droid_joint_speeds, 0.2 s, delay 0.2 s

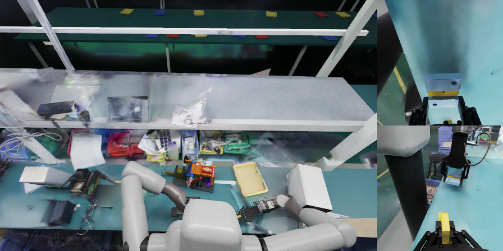R joints 75 77 -130 -88 56 -54 67, 186 -232 81, -26 91 -31, 96 28 0, 12. L joints -90 17 119 -122 87 -48 -16, 172 -27 45, -5 -26 -96, 100 -8 -3, 48. Camera -52 57 1192, 63 0 -77, 2 -100 1

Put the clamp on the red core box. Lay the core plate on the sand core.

[0.09, 0.02, 0.03, -0.09, 0.01, 0.12, 0.11, 1.00, -0.63, 0.43, -0.18, 0.24, 0.56, 0.19, 1.61, 0.94]
